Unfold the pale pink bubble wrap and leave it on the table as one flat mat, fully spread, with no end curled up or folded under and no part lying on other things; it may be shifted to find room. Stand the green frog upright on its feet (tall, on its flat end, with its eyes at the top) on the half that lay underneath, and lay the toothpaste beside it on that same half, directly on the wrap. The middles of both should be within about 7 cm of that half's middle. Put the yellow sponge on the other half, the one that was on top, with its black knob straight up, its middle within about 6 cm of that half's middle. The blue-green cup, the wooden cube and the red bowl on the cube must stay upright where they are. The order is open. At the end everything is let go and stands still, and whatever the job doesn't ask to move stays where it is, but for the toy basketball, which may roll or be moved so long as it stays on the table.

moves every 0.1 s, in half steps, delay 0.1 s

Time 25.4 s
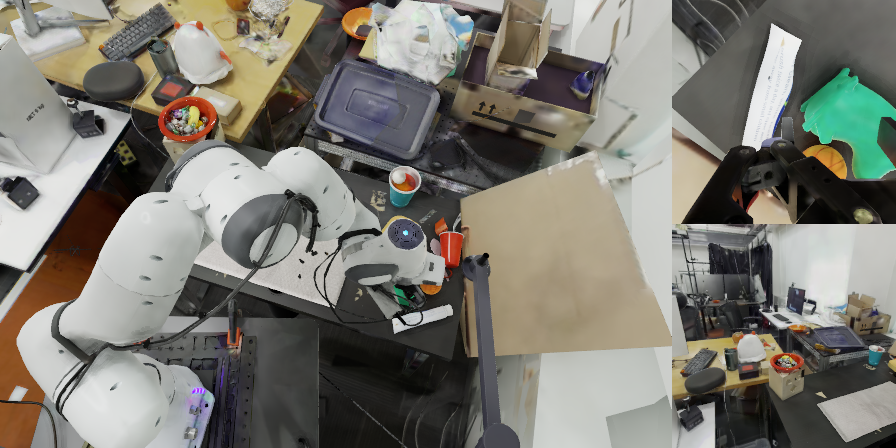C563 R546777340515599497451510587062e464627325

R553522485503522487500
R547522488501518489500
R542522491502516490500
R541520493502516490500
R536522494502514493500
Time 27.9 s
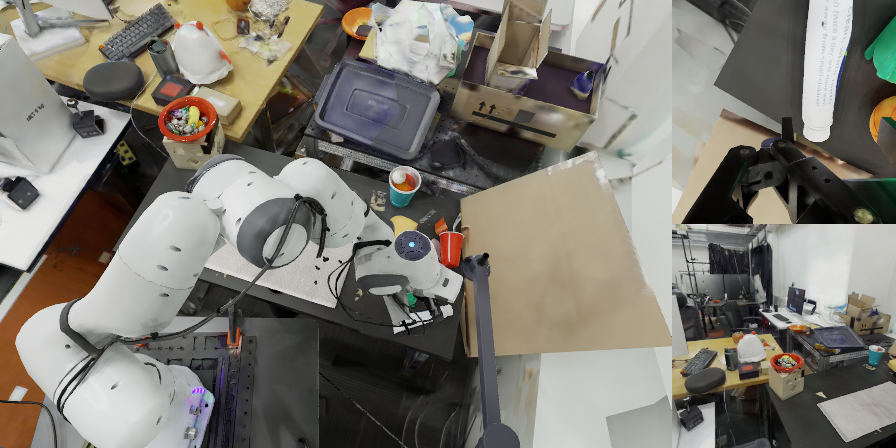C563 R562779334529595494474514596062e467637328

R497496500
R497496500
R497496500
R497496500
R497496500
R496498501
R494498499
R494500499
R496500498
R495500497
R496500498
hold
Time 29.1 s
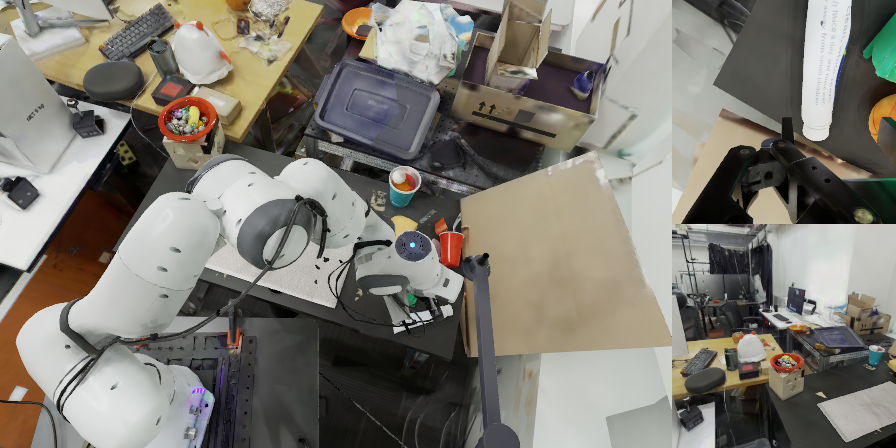C563 R562779334529596494474514596062e467637327

hold
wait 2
R509528495507500502500
R518554490514502504500
R528578490514502504500
R544592490510502500500
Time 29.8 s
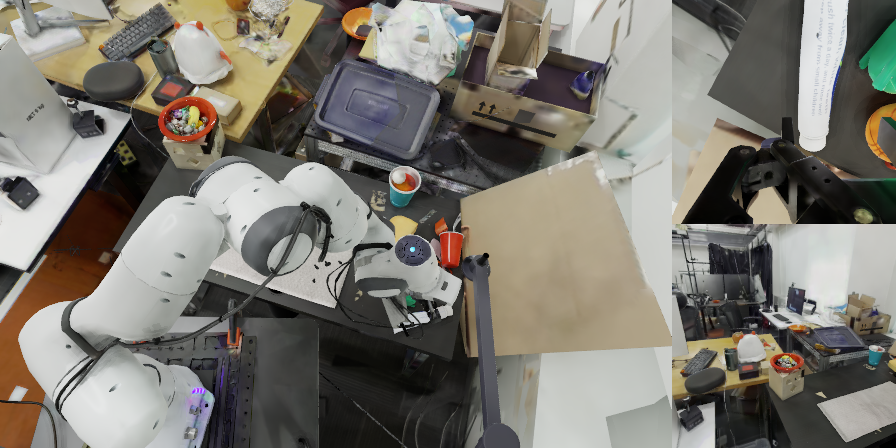C563 R561782333526596497474510596062e469638325

R547592495
R544590503
R534580511
R530568512
R528554508
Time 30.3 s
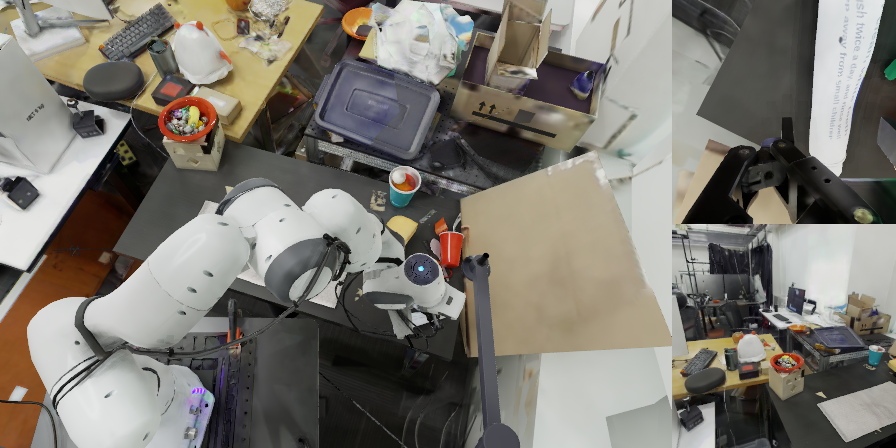C563 R564793332525597500474506596062e476646320

R527544504
R524534501
R521528501
R518524500
R516522500
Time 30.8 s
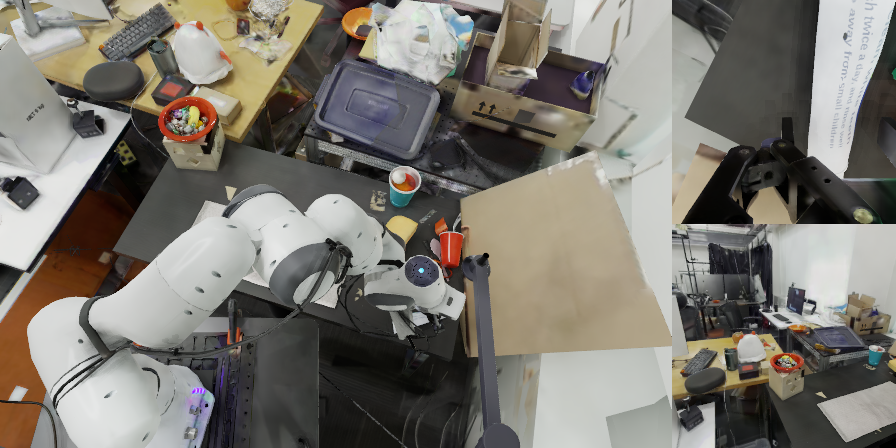C563 R566797332526597500473507596062e477651320

R513522500500502497460
R513522500500504497460
R512522498499504498460
R510516500499502498460
R507510499499502498460
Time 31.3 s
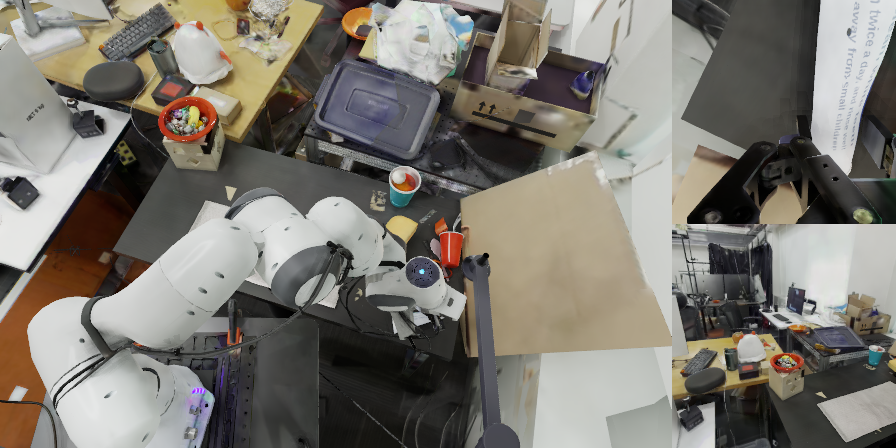C563 R567799332526597500474506596038e477653320

R503504497499500498465
R499504496498500501465
R499504496498500501465
R499504496
R496504495
R496504495
R495504497
R489478499
R482454500
R474428503
R467404507
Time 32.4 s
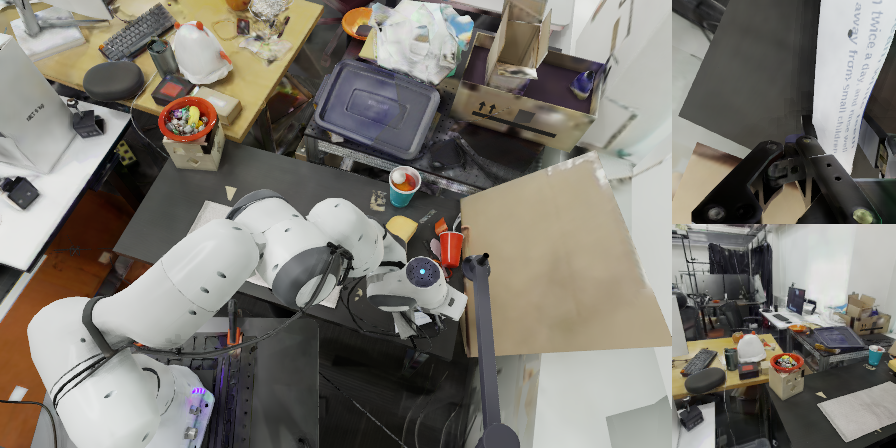C563 R568799333527596500475507597035e477654321

R468408508
R468422505
R470442501
R473458496
R475466495
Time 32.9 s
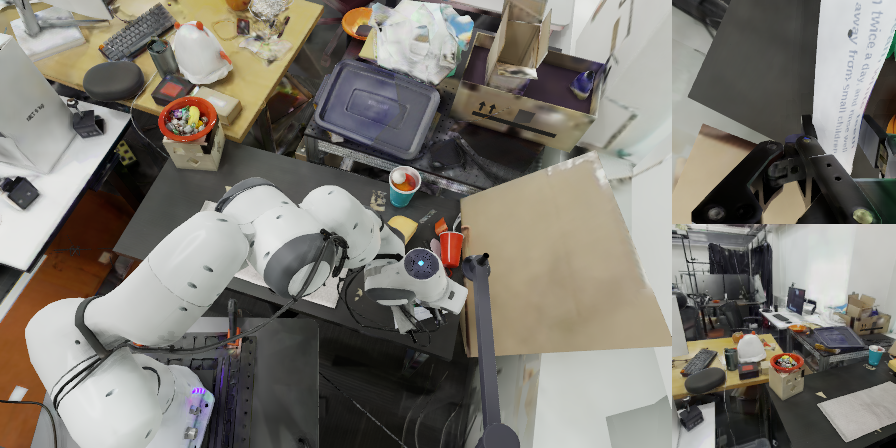C563 R567791334528596500475507597035e475647322

R477466498
R482466500
R486470501
R490480500
R494492499
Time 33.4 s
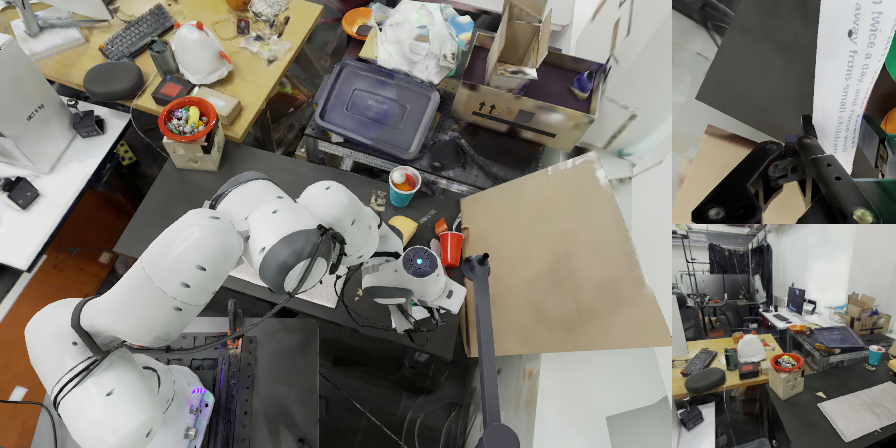C563 R565787334527596500475507597035e474643322

hold
R500508500
R501508502
R504506502
R505506503
